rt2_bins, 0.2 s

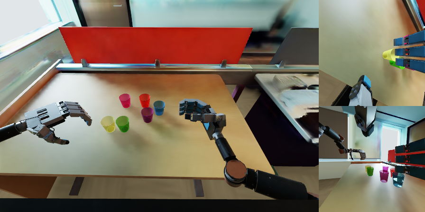R 557 -120 242, -6 100 0, -84 -6 55, 88, tips -101 -49 145, -130 -155 145, -102 -173 142, -74 -188 139. L 500 418 164, 5 -3 -100, 94 -33 6, 94, tips -103 49 144, -130 163 143, -100 177 142, -68 187 140. Base. Head 0 45. Camera 129 1 721, 71 0 -71, 0 -100 0

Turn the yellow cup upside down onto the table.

0 128 128 128 128 128 128 95 128 128 128 128 128 128 128 128 128 128 128 128 128 128 128 128 128 128 86 128 128 128 128 128 128 128 128 128 128 128 128 134 123 128 128 128
